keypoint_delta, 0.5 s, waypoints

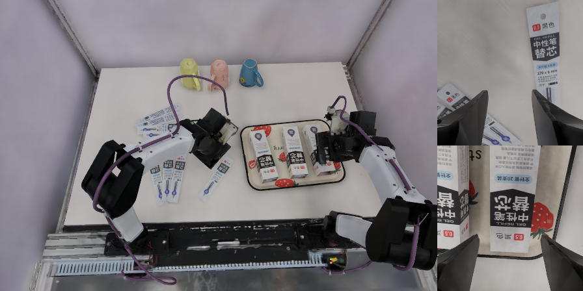R 362 818 379, -9 88 47, 98 1 17, 73. L -49 844 380, 21 95 24, 72 2 -70, 48. Camera 907, -1 89 46, 100 1 0

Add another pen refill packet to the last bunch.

R500500500496500499504500501 L402509632485500436575495486
